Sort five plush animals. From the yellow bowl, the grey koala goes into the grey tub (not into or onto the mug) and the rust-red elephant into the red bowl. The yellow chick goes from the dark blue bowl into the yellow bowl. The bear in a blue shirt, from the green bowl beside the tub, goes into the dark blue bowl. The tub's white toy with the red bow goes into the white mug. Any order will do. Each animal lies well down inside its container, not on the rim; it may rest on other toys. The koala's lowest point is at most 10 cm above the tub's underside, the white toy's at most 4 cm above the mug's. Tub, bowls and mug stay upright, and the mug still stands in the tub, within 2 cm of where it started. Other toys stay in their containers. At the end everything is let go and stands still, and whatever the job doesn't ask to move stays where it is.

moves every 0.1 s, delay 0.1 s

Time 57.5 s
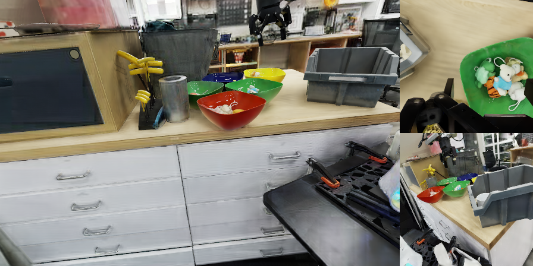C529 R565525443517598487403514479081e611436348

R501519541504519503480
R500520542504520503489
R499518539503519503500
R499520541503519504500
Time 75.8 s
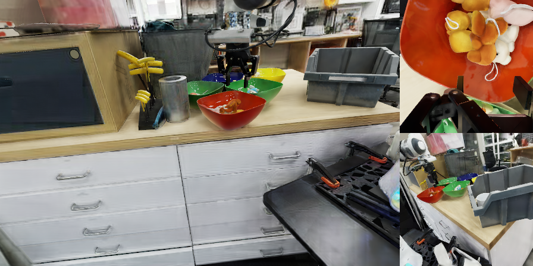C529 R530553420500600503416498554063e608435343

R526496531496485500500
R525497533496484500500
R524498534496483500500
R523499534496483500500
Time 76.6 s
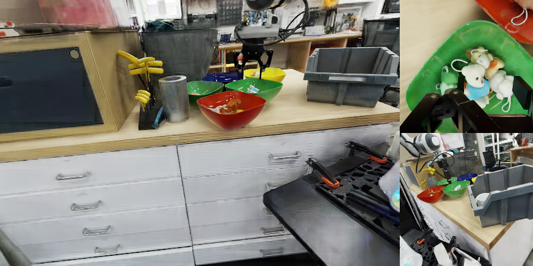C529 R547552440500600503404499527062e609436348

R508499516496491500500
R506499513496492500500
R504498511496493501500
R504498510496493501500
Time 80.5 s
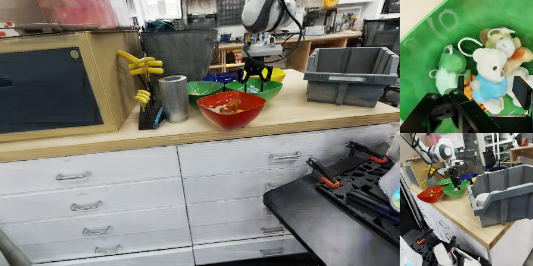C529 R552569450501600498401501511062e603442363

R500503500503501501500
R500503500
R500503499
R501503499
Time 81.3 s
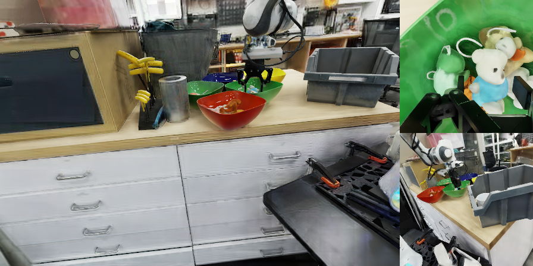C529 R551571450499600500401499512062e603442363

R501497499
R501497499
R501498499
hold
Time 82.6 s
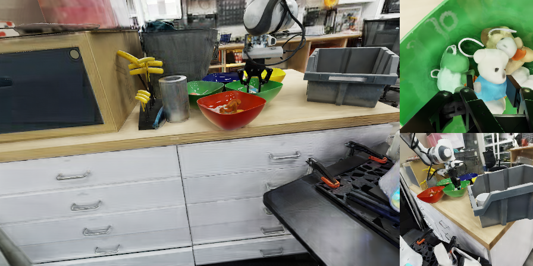C529 R552570450500600501401500512042e604442362

R500500500499500500460
R500500500499500500460
R500500500499500500460
hold
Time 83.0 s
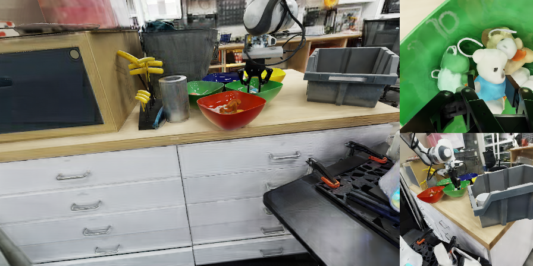C529 R552570449500600500401500512041e604442362

hold
hold
R499500502
R499488502
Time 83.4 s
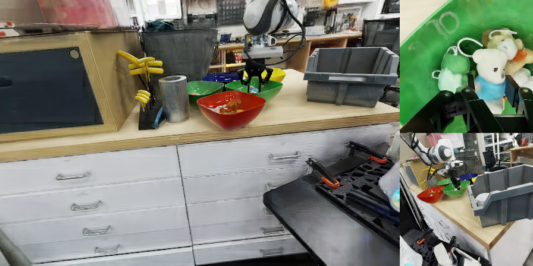C529 R552570449500600500401500512041e604442362

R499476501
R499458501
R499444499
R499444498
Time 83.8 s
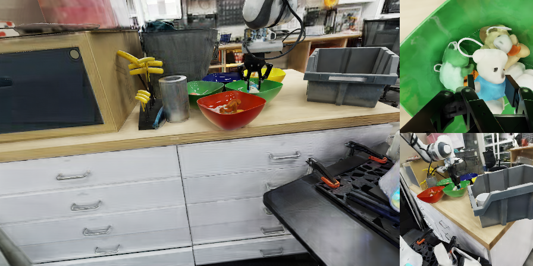C529 R552563450501600499401501512041e605441360

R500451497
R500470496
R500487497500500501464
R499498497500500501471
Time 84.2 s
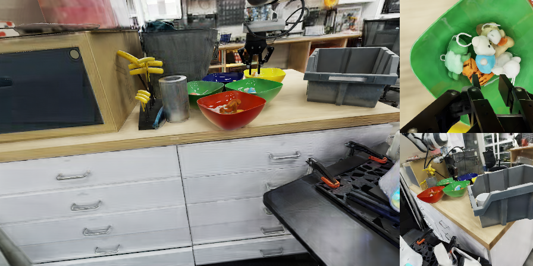C529 R552549450501600500401501512026e608438354

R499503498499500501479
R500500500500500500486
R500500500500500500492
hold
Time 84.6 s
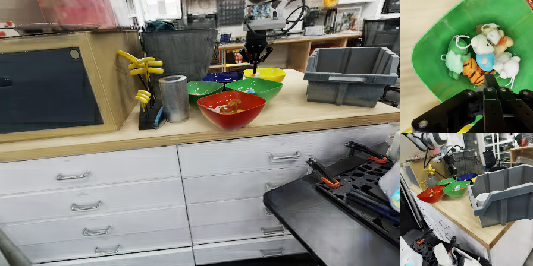C529 R552548450501600500401501512000e608438353

hold
R499506500500496500540
R498511500500492500540
R496521499500486500540
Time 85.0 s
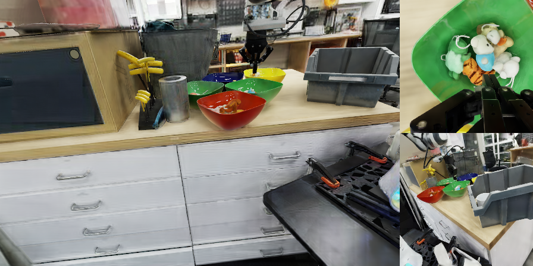C529 R552548450501600500401501511008e608438354

R495529499500481501536
R494536500500478501527
R494539501501477502519
R494539502501481502510
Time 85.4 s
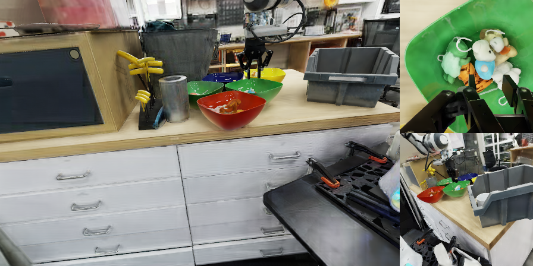C529 R551555449502600499400502494042e606439356

R495536503501486502500
R496531503501490502500
R497526503502492502500
R498522503502494502500
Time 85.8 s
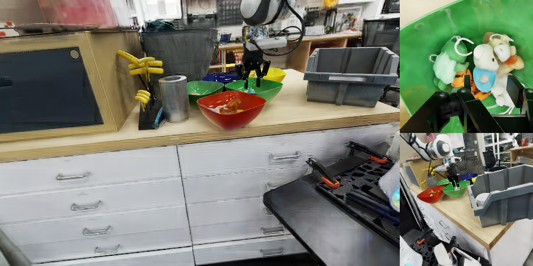C529 R550564449501600498402501481049e604441360

R498518502502496502500
R499515502502497502500
R499514502502497502500
R499514502502498502500
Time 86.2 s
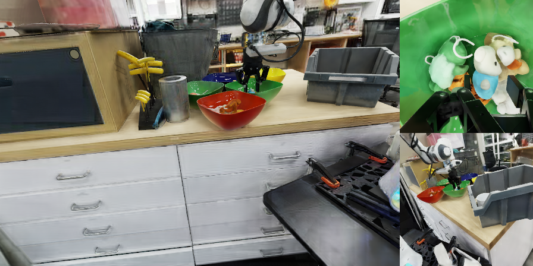C529 R549568449501600498402501479049e603442362

R499515502502498501500
R499513502502498501500
R499510502502498501500
R499507503502498501500
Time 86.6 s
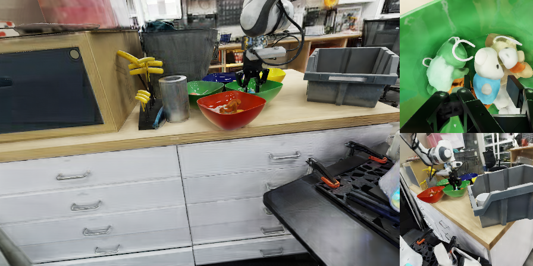C529 R549571449501600498402501479049e602443364

R499505502502498501500
R499504503502498501500
R500504502
R500503501
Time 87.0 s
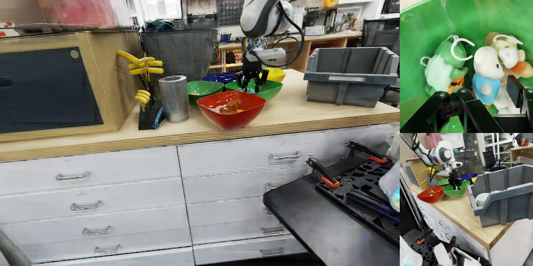C529 R549572449500600499402500478049e602443364

R501502500
hold
hold
hold
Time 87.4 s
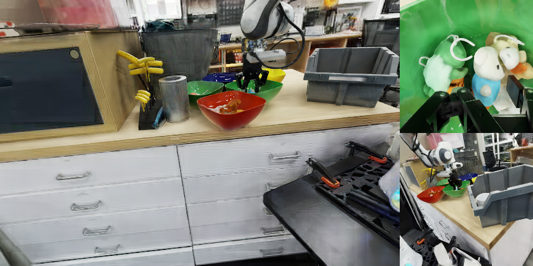C529 R549573449500600500403500477049e602443364

hold
R501499501500500500460
R501499501500500500460
R500499500500500500460
R500499500500500500464
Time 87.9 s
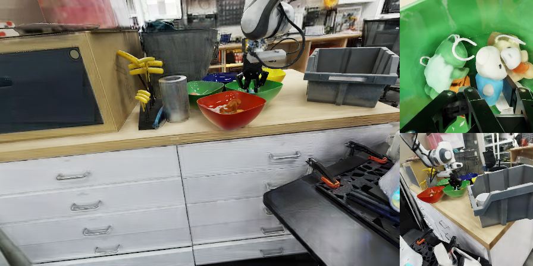C529 R549573449500600500403500477033e602443364

R499499500500500500471
R499499500500500500471
R499499500500500500471
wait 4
R500485500
R500471500
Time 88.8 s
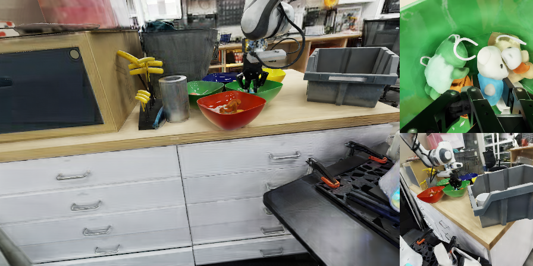C529 R549573450500600500403500477030e602443364

R501450499
R502434497
R503434496
R503442495
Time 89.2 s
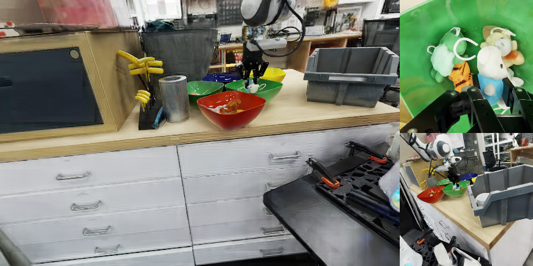C529 R549560451500600501403500477030e605440359

R503464494
R502483495
R501496495
R500501496
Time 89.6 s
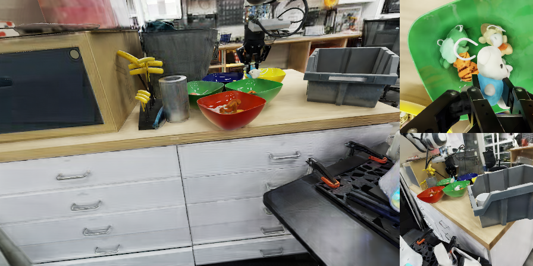C529 R549548450500600503403500477030e608438353

R500502496
R500502497
R499501498
R498500499
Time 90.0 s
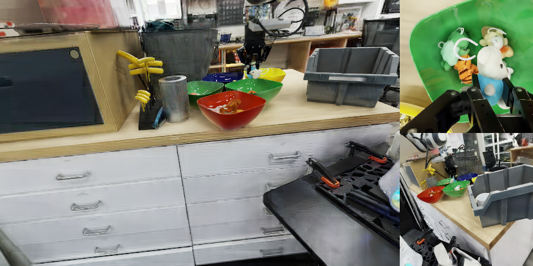C529 R550549449501600501403501477030e608438353

R498500501
R498500502
R499501502
hold
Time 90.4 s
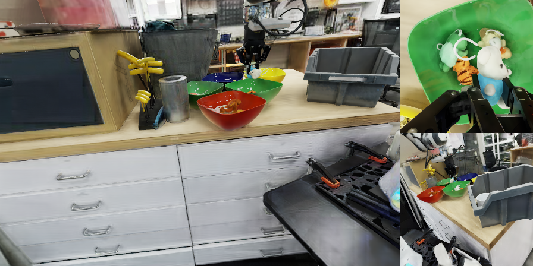C529 R549548449500600500403500477030e608438354

hold
hold
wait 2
R493496511501504502490
R486492522502508504490
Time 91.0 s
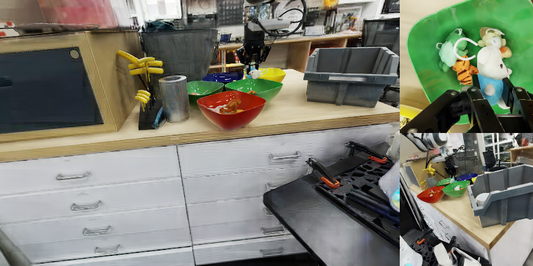C529 R549549450500600500403500477030e607438355

R479491533502512505490
R475493541502516506490
R473495544502517506490
R479499534501513504490
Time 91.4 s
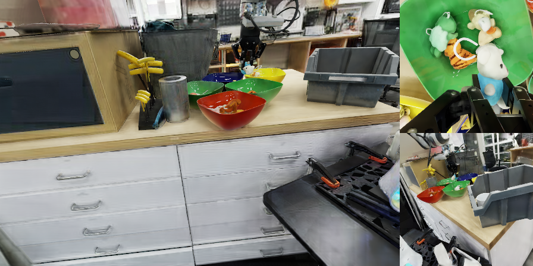C529 R544545458494600502401494486030e606440358

R479501535501513504490
R477501538502514504490
R474500543502516505490
R479501535502513504490
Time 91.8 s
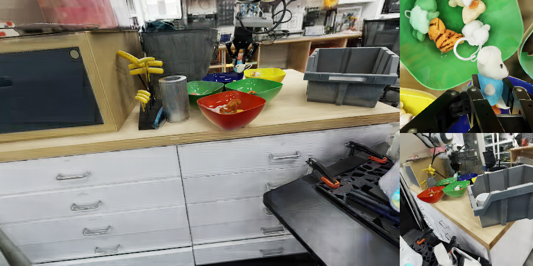C529 R538545467490599503401490497030e602443365

R478502537502513504490
R477503540502514505490
R473502545503516506490
R478502537503513504490
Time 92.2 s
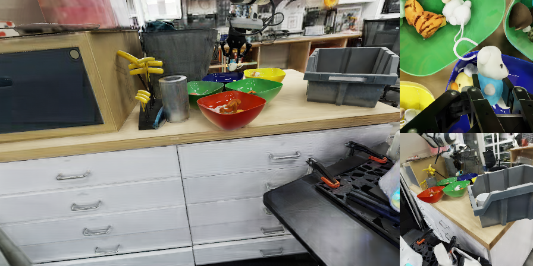C529 R532544477485599505401485508030e599448372

R477507538503514504490
R475511540503516505490
R474513542503517506490
R475524539504519507490
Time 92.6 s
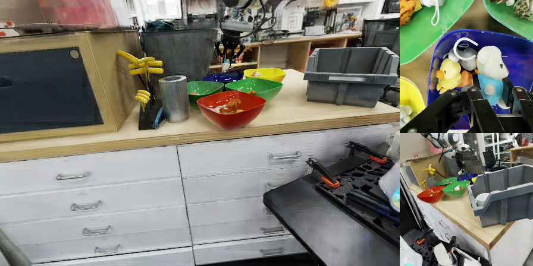C529 R527546486481598508404480519030e596454378

R478533535504520507490
R482533527504518506490
R485532520503514504490
R488526515503511503490
